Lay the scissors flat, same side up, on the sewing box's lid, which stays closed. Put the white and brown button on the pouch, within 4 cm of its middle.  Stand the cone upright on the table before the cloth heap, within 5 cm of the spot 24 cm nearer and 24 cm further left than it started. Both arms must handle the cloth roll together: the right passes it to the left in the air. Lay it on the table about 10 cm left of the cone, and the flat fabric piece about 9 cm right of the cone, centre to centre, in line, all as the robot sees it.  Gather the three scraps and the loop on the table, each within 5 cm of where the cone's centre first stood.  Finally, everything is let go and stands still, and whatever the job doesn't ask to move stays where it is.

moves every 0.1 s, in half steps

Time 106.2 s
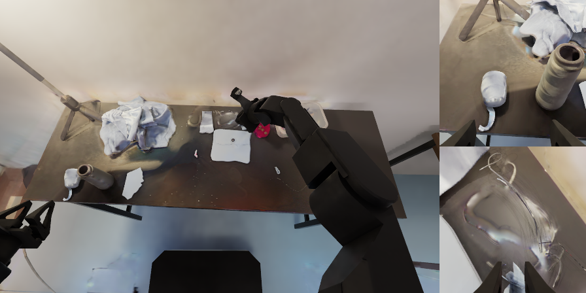C565 R512659351453582533559501581016e559586272 L386629273499550587600500501055e355603161

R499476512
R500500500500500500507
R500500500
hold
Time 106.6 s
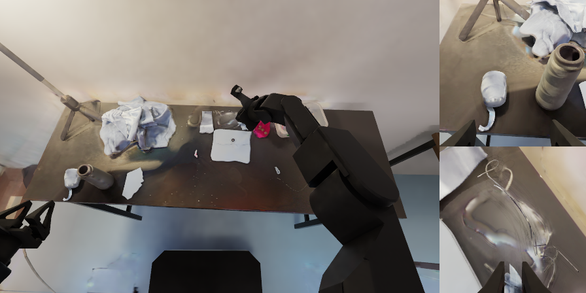C565 R512657352453582534559500581013e559585272 L386629273499550587600500501055e355603161

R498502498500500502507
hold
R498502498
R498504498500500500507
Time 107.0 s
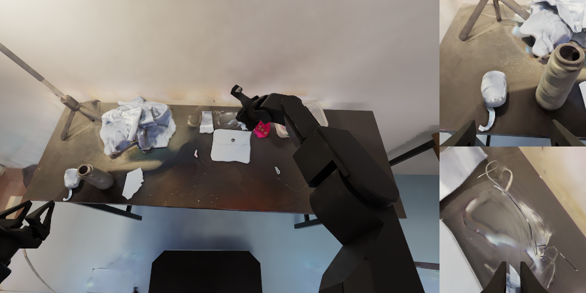C565 R512657352453581534559500581010e559585272 L386629273499550587600500501055e355603161

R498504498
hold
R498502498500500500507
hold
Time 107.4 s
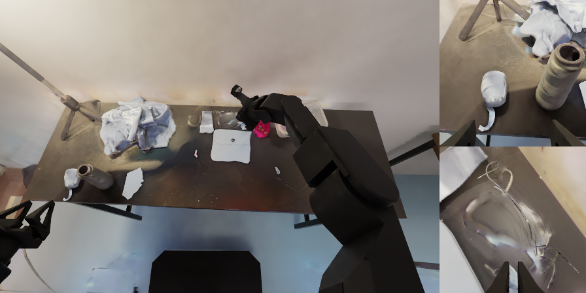C565 R512657352453581534559500581006e559585272 L386629273499550587600500501055e355603161

hold
R500504498500500500507
R502504498
R502504498
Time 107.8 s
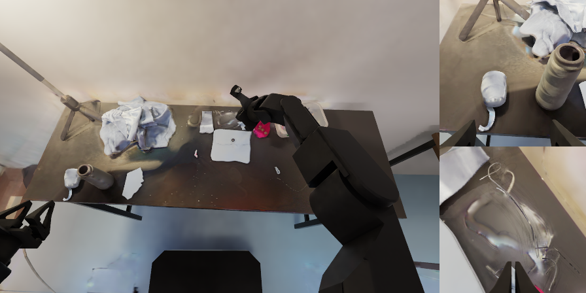C565 R512657352452581534558500581002e559586272 L386629273499550587600500501055e355603161

R502502498498500500507
hold
hold
R502500502500500500507
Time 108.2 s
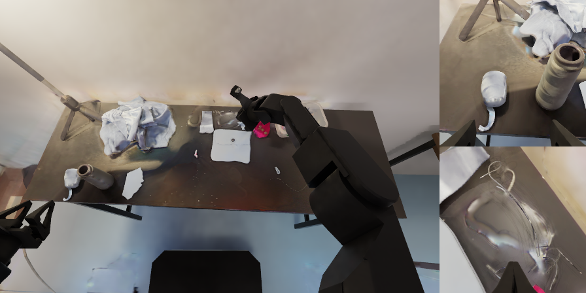C565 R512657352452581534558501581000e559586272 L386629273499550587600500501055e355603161

hold
hold
hold
R498496502
hold
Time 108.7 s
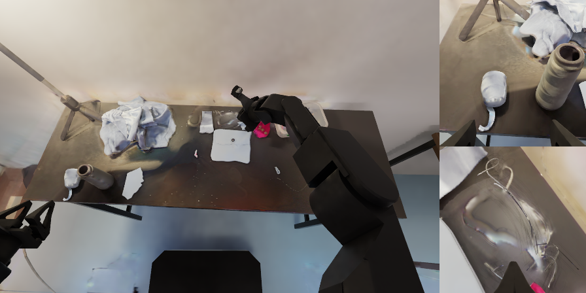C565 R513658352453581534559501581000e559586272 L386629273499550587600500501055e355603161

R498498500500500500537
R498498500500500500537
R498498500502500500525
R498498500500500500506
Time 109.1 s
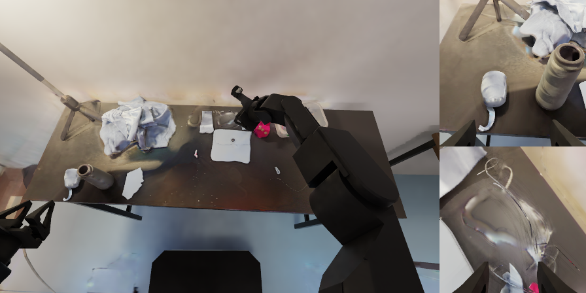C565 R512658352453581534559501581036e559586272 L386629273499550587600500501055e355603161

R496498498
hold
hold
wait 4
R511500489502512500526
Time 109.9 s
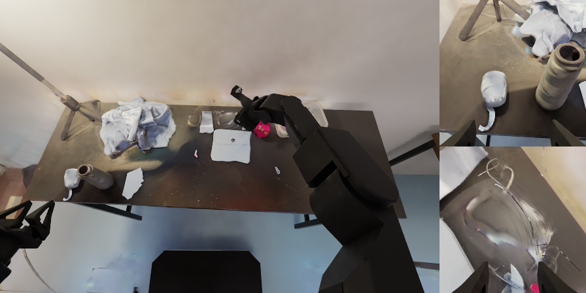C565 R513657353454582535561500579042e561586271 L386629273499550587600500501055e355603161

R524502478502522500525
R528508458500520504514
R523512462498518502500
R508500473500512502500
